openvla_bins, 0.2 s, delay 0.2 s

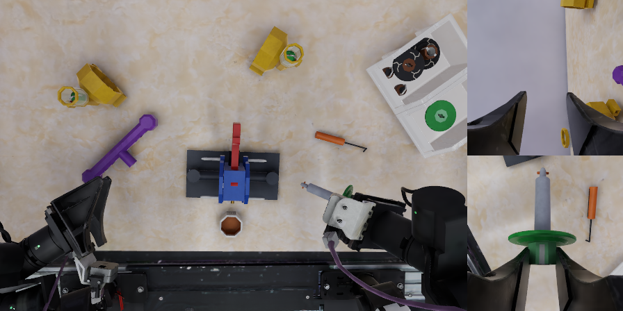R 215 93 619, -49 -29 82, 31 -94 -14, 28. L -227 54 584, 84 -53 7, -3 7 100, 45. Camera 783, 3 11 -99

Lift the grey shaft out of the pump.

117 121 145 139 107 113 0 128 128 128 128 128 128 128
